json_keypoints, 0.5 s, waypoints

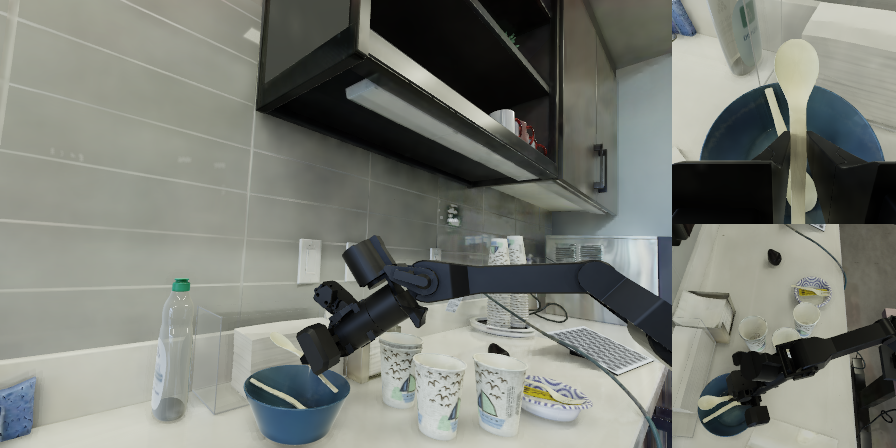R 587 220 112, 74 29 -60, 36 -93 0, 9. Camera 151 564 295, 75 -66 8, -66 -75 6
{"arm": {"points": [497.9, 186.0, 184.9, 582.0, 233.7, 112.4, 592.5, 206.6, 112.5]}}

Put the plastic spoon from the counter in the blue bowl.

{"arm": {"points": [508.9, 191.1, 155.0, 594.3, 236.0, 82.7, 602.8, 213.8, 82.9]}}
